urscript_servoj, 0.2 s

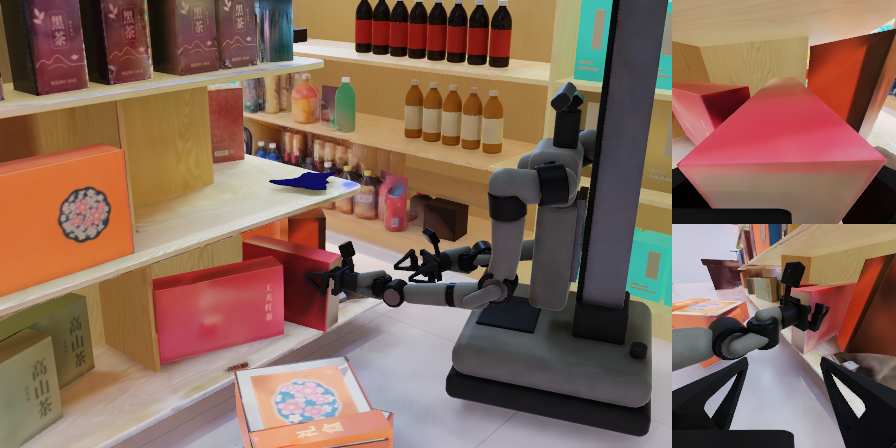R joints 34 32 -20 -133 1 2 -18, 424 11 158, 72 69 -11, 69 -72 -1, 89. L joints 8 -3 -6 -86 -8 -13 -3, 652 102 161, 99 -15 5, -15 -99 -3, 89. Torso joints 46. Base. Camera -103 1860 1002, 35 -87 -34, -93 -37 0
servoj([0.5906, 0.5672, -0.3482, -2.3175, 0.0170, 0.0432, -0.3071]) # right
rq_move(2) # right
servoj([0.1478, -0.0567, -0.1013, -1.5060, -0.1363, -0.2258, -0.0542]) # left
rq_move(2) # left
set_torso([0.046])
set_base([0.000, 0.000, 0.0000])

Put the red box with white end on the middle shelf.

rq_move(114) # left
